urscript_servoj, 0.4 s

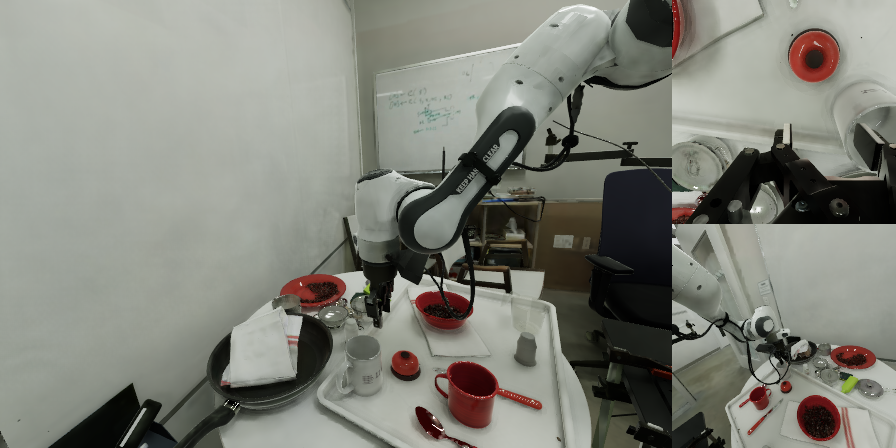R joints -13 37 19 -106 -28 140 20, 642 46 145, 4 -10 -99, -9 99 -10, 53. Camera 396 562 527, 55 -80 -25, -83 -55 -7
servoj([-0.2272, 0.6531, 0.3403, -1.8544, -0.4866, 2.4418, 0.3536])
rq_move(93)

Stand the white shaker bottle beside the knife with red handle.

servoj([-0.2321, 0.9077, 0.3409, -1.4653, -0.4202, 2.2930, 0.2108])
rq_move(78)
